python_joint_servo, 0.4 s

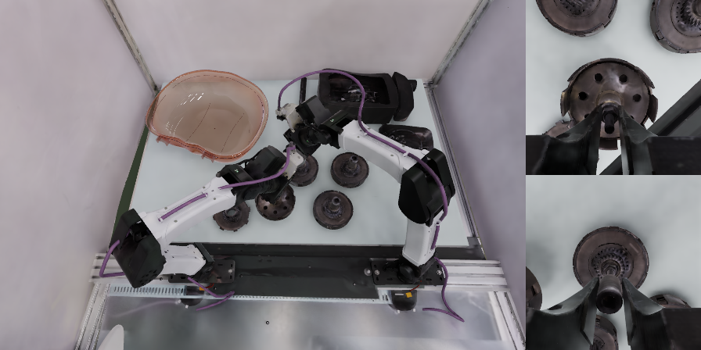R joints 38 112 94 -39 -5 -8, 358 2 131, 37 42 -83, 75 -66 0, 25. L joints -48 75 56 -35 0 0, 212 74 143, 40 -43 -81, -73 -68 0, 17. Camera -156 64 950, 46 6 -88, 2 -100 -6
right.servo_j([0.670, 1.947, 1.636, -0.682, -0.094, -0.138])
right.gripper.move(0.025)
left.servo_j([-0.839, 1.306, 0.973, -0.611, -0.002, -0.008])
left.gripper.move(0.017)

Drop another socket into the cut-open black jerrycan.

right.servo_j([0.670, 1.931, 1.708, -0.749, -0.097, -0.135])
right.gripper.move(0.000)
left.servo_j([-0.837, 1.272, 1.200, -0.756, 0.008, -0.004])
left.gripper.move(0.000)
